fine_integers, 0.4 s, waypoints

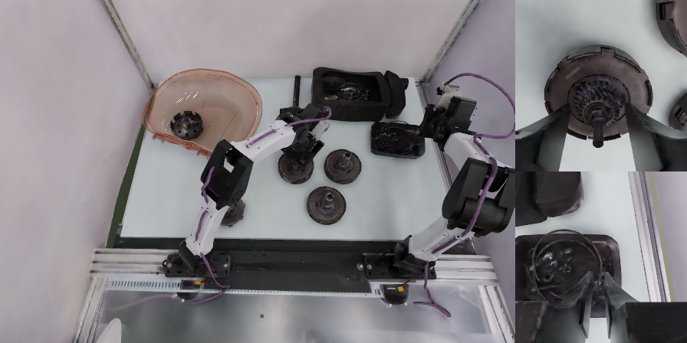R 439 -436 122, 79 -12 -60, -16 -99 -1, 12. L 354 -16 60, 25 -23 -94, -67 -74 0, 60. Camera -156 64 950, 46 6 -88, 2 -100 -6
43865,-43558,12227,27477,-2289,13699,1225,35416,-1627,6036,27752,-10774,4833,6004

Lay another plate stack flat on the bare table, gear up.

43968,-43554,13131,27351,-2265,13896,1182,35087,-1324,4715,27907,-10843,4520,5200
